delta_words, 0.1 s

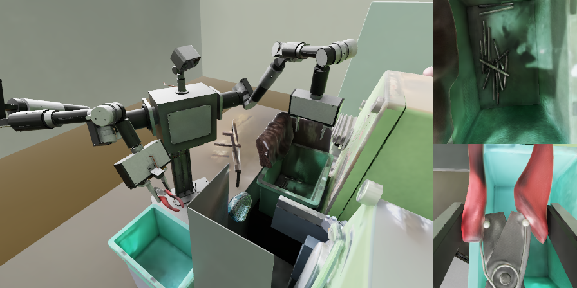R -173 520 472, 40 87 -28, -55 -1 -83, 41. L 346 408 674, 18 96 22, 79 0 -61, 82. Base. Head 24 39. Camera 930, 0 56 83, 100 0 0

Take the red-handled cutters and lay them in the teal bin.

R left 15 down 41 near 24 cw 3 close 41 L right 2 down 24 near 3 tipaway 1 ccw 1 tipright 1
